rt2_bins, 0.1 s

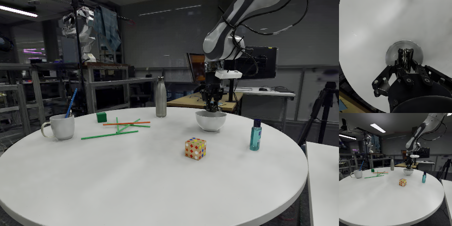R 548 -212 113, -2 0 -100, 36 93 -1, 43. Camera 215 610 285, 57 -79 -23, -81 -58 0

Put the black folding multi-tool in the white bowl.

0 128 128 118 128 128 128 247
